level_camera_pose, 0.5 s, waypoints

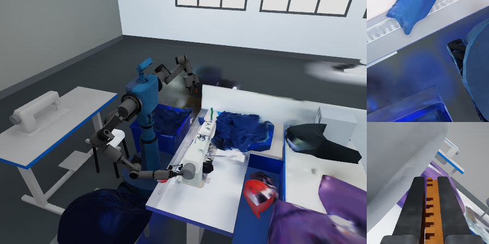R -12 1068 1008, 99 -9 -6, -10 -64 -76, 0. L 90 963 1873, 22 96 -20, -72 2 -69, 60. Camera 1241, 0 56 83, 100 0 0
R497767502599491494490436424000 L523741718522596480428502431060

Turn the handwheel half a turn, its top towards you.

R495772504599491496491436424000 L524743711522595478431500427055
